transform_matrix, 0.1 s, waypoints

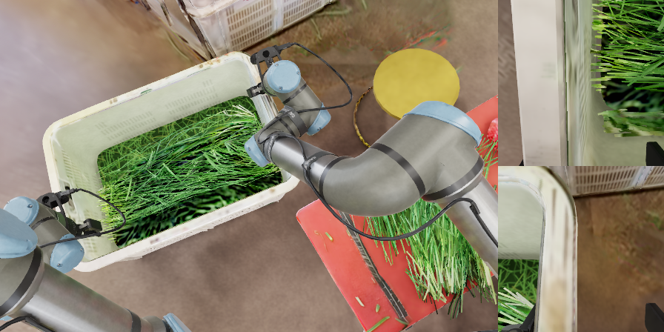R 816 0 304, 46 13 -88, 26 -97 0, 88. L 415 579 308, -1 1 -100, 27 -96 -1, 88. Camera 147 -21 1496, 33 9 -94, -10 -99 -13
right matrix: 0.852 0.259 0.455 0.816 0.227 -0.966 0.125 0.000 0.472 -0.004 -0.882 0.304; gripper: 0.088
left matrix: 0.964 0.267 -0.008 0.415 0.267 -0.964 0.010 0.579 -0.005 -0.012 -1.000 0.308; gripper: 0.088

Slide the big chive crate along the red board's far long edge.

right matrix: 0.851 0.250 0.463 0.821 0.218 -0.968 0.121 -0.009 0.479 -0.002 -0.878 0.310; gripper: 0.087
left matrix: 0.967 0.256 -0.004 0.416 0.256 -0.967 0.003 0.569 -0.003 -0.004 -1.000 0.310; gripper: 0.087
